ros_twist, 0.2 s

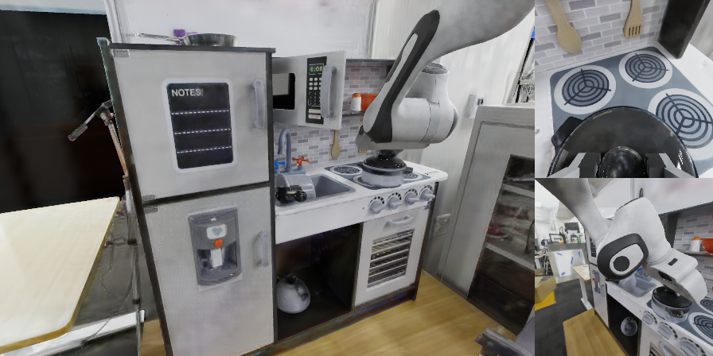R 590 -371 94, 49 -31 -82, -54 -84 0, 30. Camera 120 332 290, 81 -49 -33, -52 -85 -3

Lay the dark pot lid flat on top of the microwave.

twist: {linear: {x: -0.015, y: -0.082, z: 0.000}, angular: {x: 0.00, y: 0.00, z: 0.00}}
gripper: {position: 0.026}
